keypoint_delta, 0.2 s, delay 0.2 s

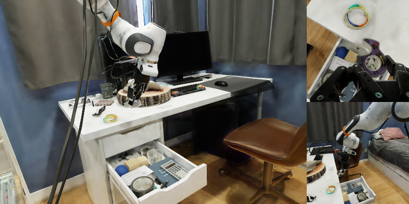R -110 241 882, -39 89 22, 46 -1 89, 50. Camera 342, -2 28 96, 100 8 0

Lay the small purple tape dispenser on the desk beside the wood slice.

R504528567500487549469492473
